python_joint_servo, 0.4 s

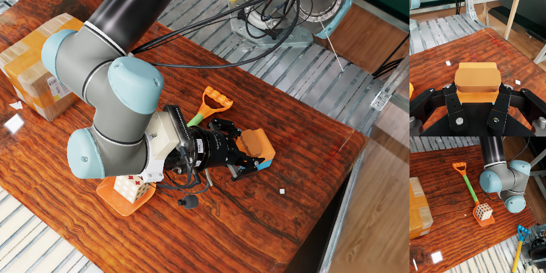R joints -2 -54 77 -57 -68 -163, 419 225 63, -72 40 -56, 49 87 0, 62. Camera 774 341 745, -40 -28 -87, -62 78 4
arm.servo_j([-0.034, -0.950, 1.340, -0.997, -1.191, -2.847])
arm.gripper.move(0.062)

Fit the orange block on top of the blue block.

arm.gripper.move(0.082)
